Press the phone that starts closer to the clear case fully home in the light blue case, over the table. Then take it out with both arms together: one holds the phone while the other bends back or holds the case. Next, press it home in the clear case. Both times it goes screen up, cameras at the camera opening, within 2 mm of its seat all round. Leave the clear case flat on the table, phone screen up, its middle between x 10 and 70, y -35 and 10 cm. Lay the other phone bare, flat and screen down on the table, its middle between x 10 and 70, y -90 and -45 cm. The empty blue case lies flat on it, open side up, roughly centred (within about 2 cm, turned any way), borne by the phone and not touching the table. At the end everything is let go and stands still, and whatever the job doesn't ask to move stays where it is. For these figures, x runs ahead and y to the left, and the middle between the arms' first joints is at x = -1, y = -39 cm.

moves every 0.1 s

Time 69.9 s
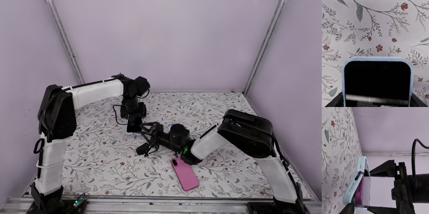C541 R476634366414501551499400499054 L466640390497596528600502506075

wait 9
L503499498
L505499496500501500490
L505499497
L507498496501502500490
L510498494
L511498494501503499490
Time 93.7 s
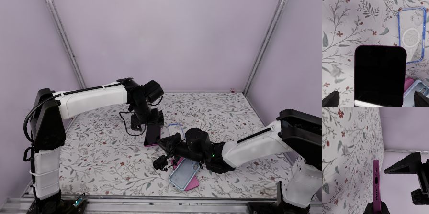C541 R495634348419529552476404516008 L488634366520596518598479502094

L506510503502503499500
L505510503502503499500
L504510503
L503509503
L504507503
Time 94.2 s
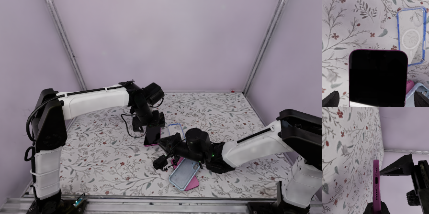C541 R495633348419528552476404516008 L490637367521596519598478501094

L503506502
L502504501
L501503500
L500503500
L500503500
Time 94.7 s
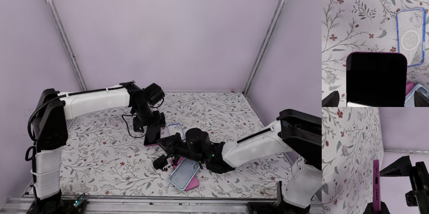C541 R495633348419528552476404516008 L490637367522596519597478501094

L500503500
hold
hold
hold
hold
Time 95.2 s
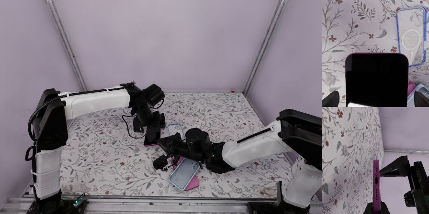C541 R495633348419528552476404516008 L490638367522596520598478499094

hold
L500498500500500500460
L499498500500500500460
L499498500500500500460
L500498500500500500460
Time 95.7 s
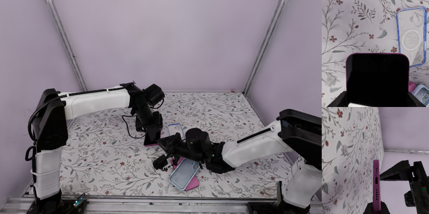C541 R495633348419528552476404516008 L490638367522596520598478499071

L500498500500500500460
L500498499500500500460
L500498499
hold
hold
L500498500
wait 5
R500500500500500500540
R500500501500500500540
R501501500500500500540
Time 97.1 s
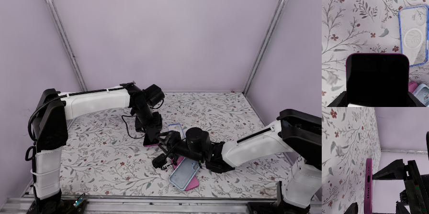C541 R494631348419525552479403514047 L489639367520596519598480499071

R503508499499500498540 L502497502
R505512499498500496540 L503497503
R505512499498500496530 L503497502
R505512499498500496509 L503497503
R505512499498500496500 L503497503
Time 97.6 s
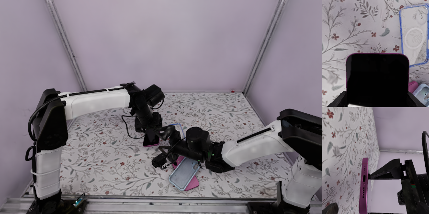C541 R494630348418524552480403513094 L489639366520596519598480499071

R504512499498500496500 L503497502
R504511499498500497500 L503497502
R503508499 L503498502
R506500497 L502498501
R508492495 L501498501
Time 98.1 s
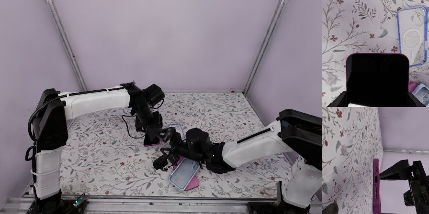C541 R495634348419528552476404515094 L490638367521596520598479499071

R516488491499501500500 L490492500
R522484488499501502500 L479485500
R524488492493505503500 L454484500
R523497497486508504500 L430484498499499501490
R518504508476514505500 L407490497
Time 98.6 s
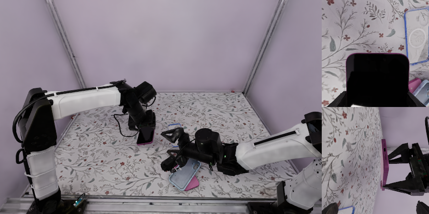C541 R503631344420531552477405522094 L479635367522596520597478499071

R516508516469519506500 L403495498
R514510524465524507500 L407506496
R511504529463528508500 L414512494499504500490
R509500531464530510500 L434515494499505500490
R509503530464532510500 L451515494500505499490
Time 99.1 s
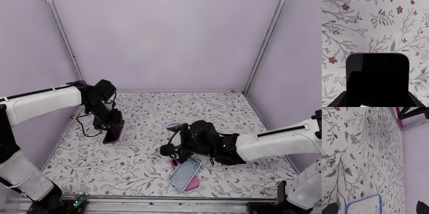C541 R507633351432547555494420560094 L444635369520596521598479504071

R511510528464533509500 L476510494500506499490
R513516528464534508500 L491508492499505498490
R514516527465536508500 L497506493499504499490
R514514528467537508500 L498505493
R513512527469539508500 L497506492
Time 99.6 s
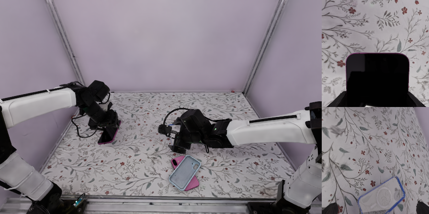C541 R510637361448565556527451583094 L441636369522595521598478498071

R513512527471540508500 L496506492
R515513527472541507500 L496505492
R516513526473542507500 L498502495
R517512526475543506500 L498501497
R517512525477544506500
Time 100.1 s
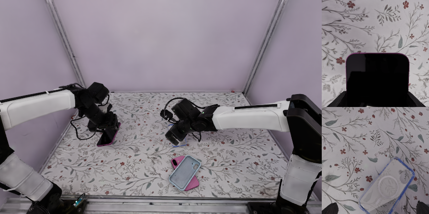C541 R513641370466579552566480572094 L441637367522595520597478498071

R517512525479545505500 L498501499
R518512524480546504500
R519511523482544503500
R519510521484542502500
R518508515488535500500
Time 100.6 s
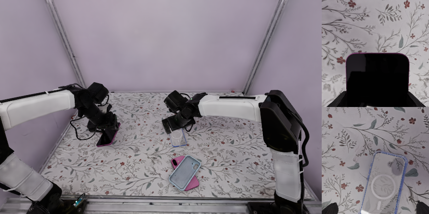C541 R515645380484588545593499536094 L440637367522596520597478498071

R516507511491528499500
R514505505494519498500
R511502503497512498500
R509500503499508498500
R507499505501506498500
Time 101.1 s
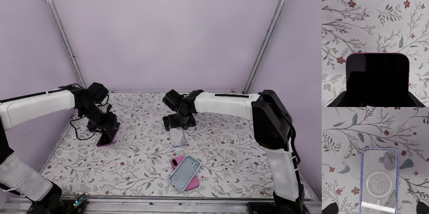C541 R518646380491591540598501520094 L440637367522596520597478498071

R506498506501505498500
R505498506502504498500
R504498506502503498500
R503500505501502498500
R502501503
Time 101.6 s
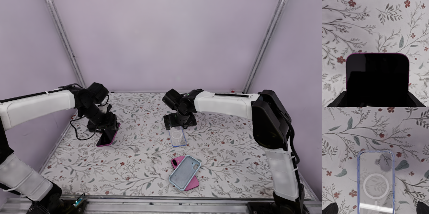C541 R519646381494591541599499517094 L440637367522596519598478498071

hold
hold
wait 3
R497512506
R495522511
R494526514500501501500
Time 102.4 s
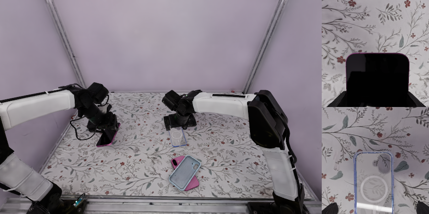C541 R520650382496591540599497516094 L440637367522596519598478498071

R493526514
R492519513502500503500
R490513512503499504500
R491512510503499503500
R493513508502499502500
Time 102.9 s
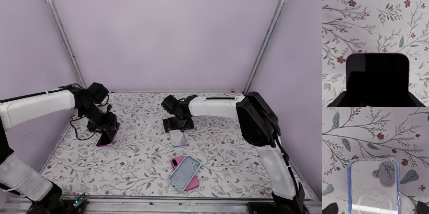C541 R518657386497591540599497514094 L440637367522596519598478498071

R495512506
R496510504
R497509503
R497511503
R498513501
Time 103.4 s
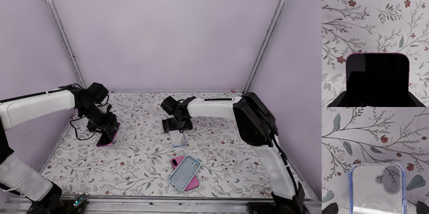C541 R517659387495591542599498514094 L440637367522596519598478498071

R500513500
R501512499
R501509499
R501508499
R501508498
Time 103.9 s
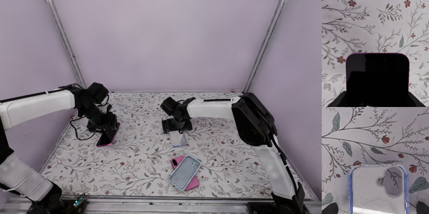C541 R517661387495591542599499514094 L440637367522596519598478498071

R502508498
R501507498
R500504500
hold
hold
